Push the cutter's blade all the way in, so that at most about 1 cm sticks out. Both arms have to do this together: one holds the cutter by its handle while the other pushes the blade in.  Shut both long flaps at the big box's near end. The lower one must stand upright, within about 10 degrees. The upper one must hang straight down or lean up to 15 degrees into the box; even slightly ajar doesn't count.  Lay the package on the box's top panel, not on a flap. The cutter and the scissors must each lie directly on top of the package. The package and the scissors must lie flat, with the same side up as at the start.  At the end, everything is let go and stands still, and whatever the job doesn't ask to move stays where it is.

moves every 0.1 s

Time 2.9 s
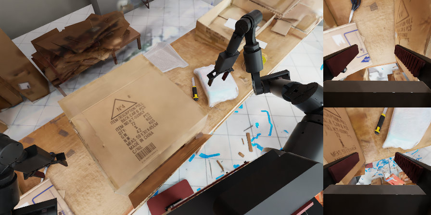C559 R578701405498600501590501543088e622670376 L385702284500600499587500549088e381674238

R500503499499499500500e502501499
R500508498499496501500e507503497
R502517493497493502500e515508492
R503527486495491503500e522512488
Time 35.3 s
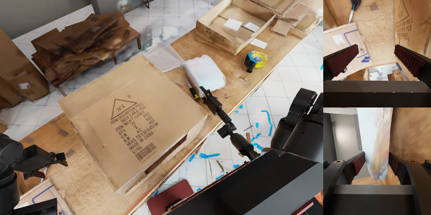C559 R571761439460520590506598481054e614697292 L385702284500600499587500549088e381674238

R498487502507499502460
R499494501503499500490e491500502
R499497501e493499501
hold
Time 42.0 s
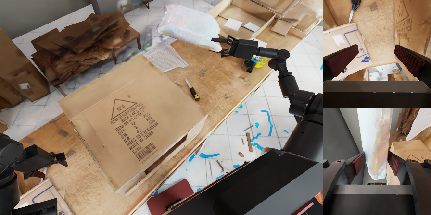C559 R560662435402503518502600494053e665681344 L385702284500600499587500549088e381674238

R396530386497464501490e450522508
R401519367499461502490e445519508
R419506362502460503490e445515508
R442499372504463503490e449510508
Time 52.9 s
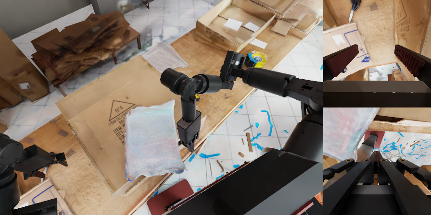C559 R533694304516597480569504572000e570647367 L385702284500600499587500549088e381674238

R501503486
R501503486501499499500
R501503486
R501502485501499499500
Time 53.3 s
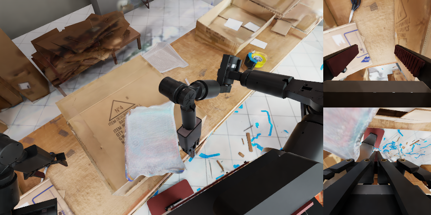C559 R534695298517597481569502573000e566647363 L385702284500600499587500549088e381674238

R498502486501499498500
R495503487
R495503488
R496502489501499499500
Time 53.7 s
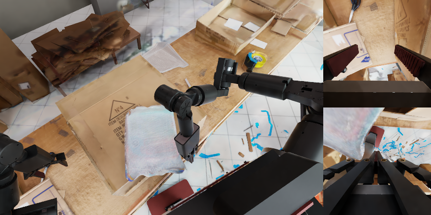C559 R532696293519597482568500573000e563647359 L385702284500600499587500549088e381674238

R496502490
R497501493
R495500497
R493500500
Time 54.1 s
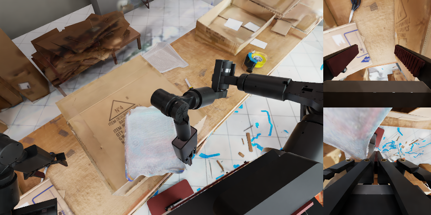C559 R530696291520597483568499574000e560647357 L385702284500600499587500549088e381674238

R493500501
R493500501
R493500500
R494500500
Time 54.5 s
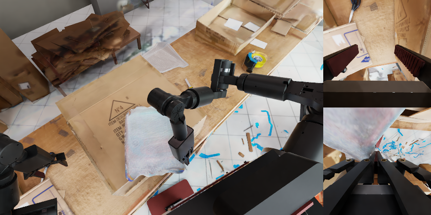C559 R527696291520597483568499574000e559646356 L385702284500600499587500549088e381674238

R496500500
R497500500
R496500500
R496500500
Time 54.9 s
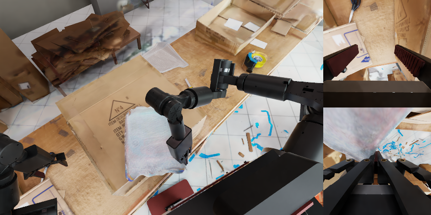C559 R526696291520597483568499574000e559645356 L385702284500600499587500549088e381674238

R497500500
R497500500
R497500500
R497500500
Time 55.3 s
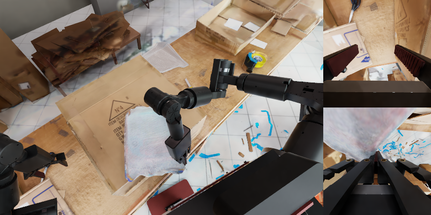C559 R525696291520597483567499574000e558644355 L385702284500600499587500549088e381674238

R497500501
R497500501
R497500500
R497500500e499494502
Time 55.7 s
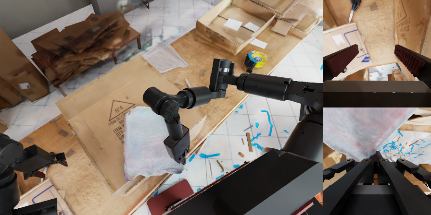C559 R523696291520597483567499574000e558644355 L385702284500600499587500549088e381674238

R497500500e499494503
R497500501
R498500500
R498500500
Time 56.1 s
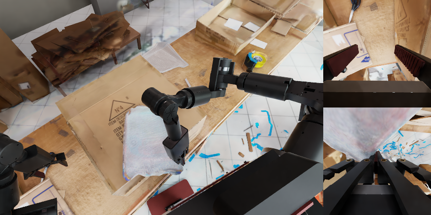C559 R523696291520597483567500574000e557643355 L385702284500600499587500549088e381674238

R498500500
hold
hold
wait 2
R493500501500501500500
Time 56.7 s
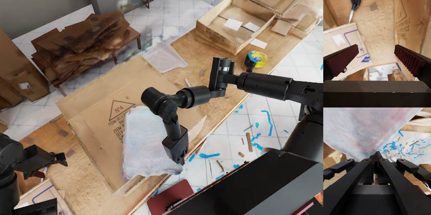C559 R522696291520597483567500574000e557642355 L385702284500600499587500549088e381674238

R487500501501502501500
R486500501
R486500501502501501500
R486500501502502502500
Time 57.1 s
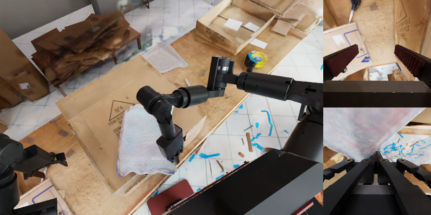C559 R516697292518597484569499572000e555640354 L385702284500600499587500549088e381674238

R486500501
R486500502501501501500
R486500501502502501500
R486499501502502502500
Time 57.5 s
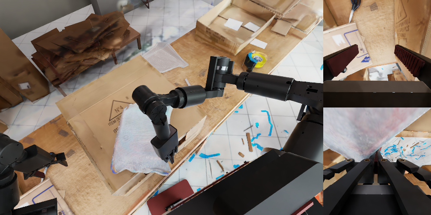C559 R510697293515598486571499570000e553637352 L385702284500600499587500549088e381674238

R486499501e496489499
R486500501501501501500e496488499
R486500502502502501500
R486500502502502502500
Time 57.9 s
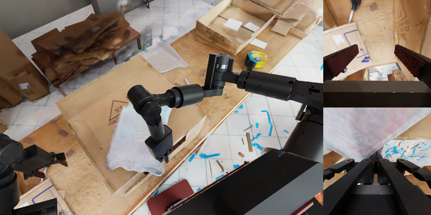C559 R504697294513598488573499569000e551634351 L385702284500600499587500549088e381674238

R486500502
R486500502501501501500
R486500502502502502500
R486499502502501502500
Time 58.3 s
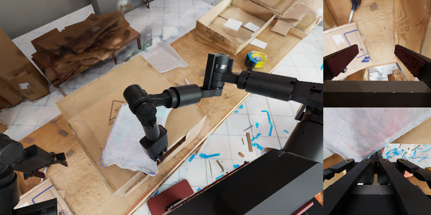C559 R498697295510599490574499568000e550631349 L385702284500600499587500549088e381674238

R486500503502501502500
R486500503502502502500
R488500503e497488498
R488500503502501501500e497487498
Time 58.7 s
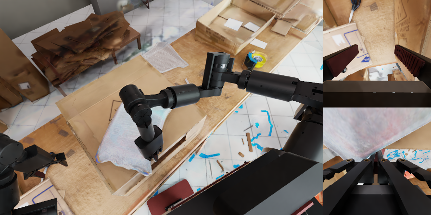C559 R493697296508599492575499566000e548628347 L385702284500600499587500549088e381674238

R487499505502501502500
R487499504502501502500
R489500503
R488500503502501501500
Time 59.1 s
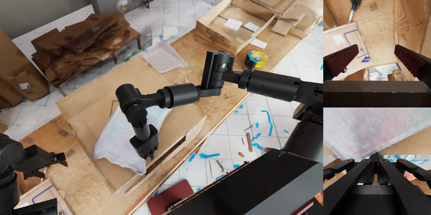C559 R488697297506600495576499565000e547625345 L385702284500600499587500549088e381674238

R487500504502502502500
R487500504502502502500
R489500504e497489496
R490499503502501501500e497489497
